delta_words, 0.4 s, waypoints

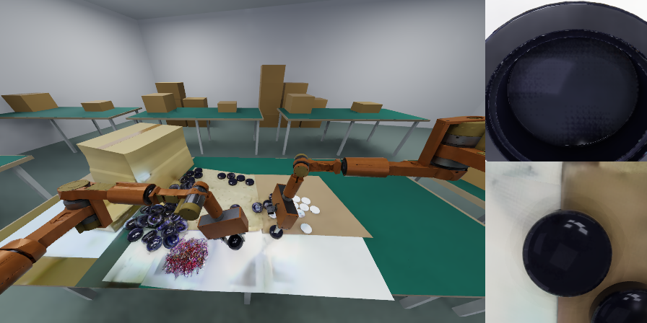R 142 544 362, -19 98 0, 0 0 100, 79. L -29 546 282, 33 94 -2, 94 -33 1, 62. Base. Camera 635, 0 54 84, 100 0 0

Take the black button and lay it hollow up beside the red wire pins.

R right 9 down 12 away 2 tipright 6 open 1 L left 6 down 11 near 5 tipleft 6 close 6 B500500500
